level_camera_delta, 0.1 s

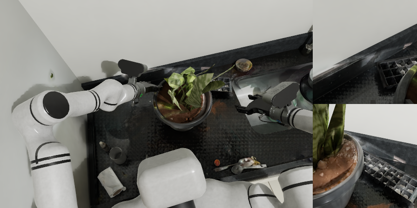R 249 741 391, -41 66 62, 83 -1 55, 62. L -98 769 510, 30 75 59, 92 -5 -40, 48. Camera 960, -10 87 48, 99 11 0

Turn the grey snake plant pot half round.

R500500500 L457502500500483506496
